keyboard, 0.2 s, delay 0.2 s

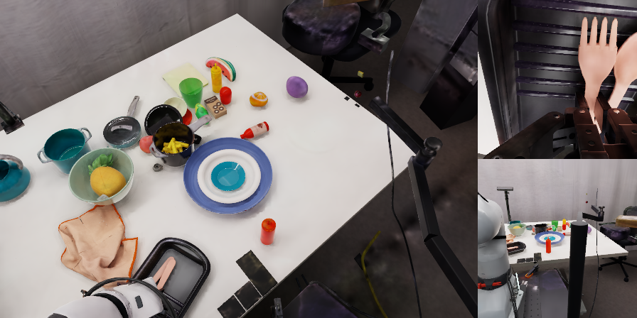R -202 835 177, 16 92 37, -92 0 40, 12. Camera 857, -1 83 55, 100 1 0

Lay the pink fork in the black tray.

> x12
